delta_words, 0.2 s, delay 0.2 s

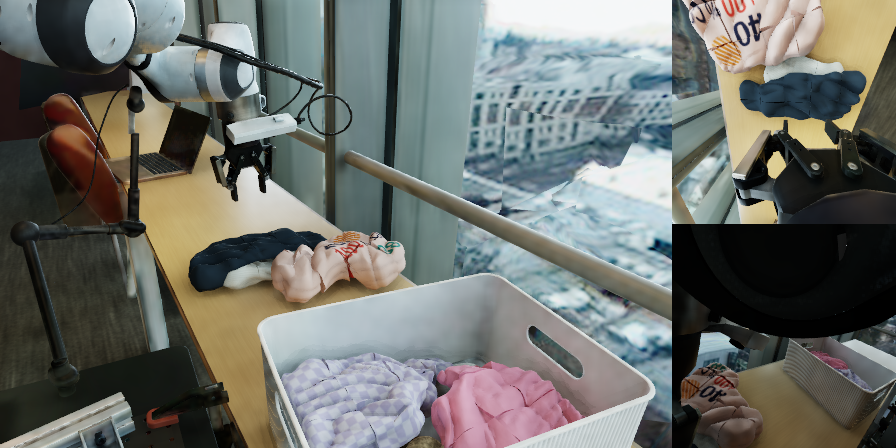R -190 358 1018, 3 100 7, -81 7 -58, 63. Camera 527, 0 39 92, 100 0 0

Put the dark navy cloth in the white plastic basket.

R right 16 down 79 near 5 tipnear 3 ccw 1 tipleft 1 open 1
